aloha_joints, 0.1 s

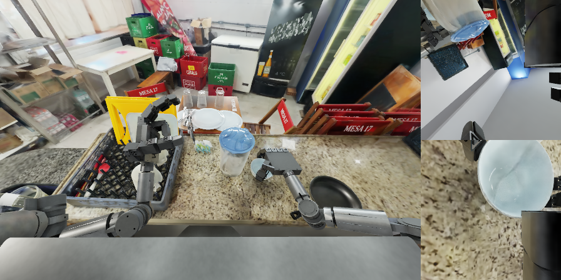R joints 129 -60 -9 78 -49 -65 -54, 432 -290 61, -10 13 -99, -71 69 16, 96, tips -102 -17 160, -169 -134 143, -141 -151 148, -51 -80 42, -35 -101 42. L joints -115 -83 -16 94 95 -75 -5, 386 107 417, 3 -99 15, 99 1 -16, 137, tips -106 19 158, -183 167 133, -160 190 135, -47 84 40, -28 103 41. Torso joints 60. Base. Camera 35 1 744, 68 -1 -73, 0 -100 1
[-1.999, -1.448, -0.282, 1.635, 1.657, -1.313, -0.087, 0.82, -0.106, 0.019, 0.158, -0.183, 0.167, 0.133, -0.160, 0.190, 0.135, -0.047, 0.084, 0.040, -0.028, 0.103, 0.041, 2.248, -1.049, -0.156, 1.368, -0.849, -1.143, -0.948, 0.59, -0.102, -0.017, 0.160, -0.169, -0.134, 0.143, -0.141, -0.151, 0.148, -0.051, -0.080, 0.042, -0.035, -0.101, 0.042, 0.060, 0.000, 0.000, 0.000]

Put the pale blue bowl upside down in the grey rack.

[-1.999, -1.448, -0.282, 1.635, 1.657, -1.313, -0.087, 0.81, -0.106, 0.020, 0.158, -0.183, 0.167, 0.133, -0.160, 0.190, 0.135, -0.047, 0.084, 0.040, -0.029, 0.104, 0.040, 2.248, -1.048, -0.153, 1.371, -0.846, -1.142, -0.957, 0.54, -0.102, -0.017, 0.160, -0.169, -0.134, 0.143, -0.141, -0.151, 0.148, -0.051, -0.080, 0.042, -0.035, -0.101, 0.041, 0.060, 0.000, 0.000, 0.000]
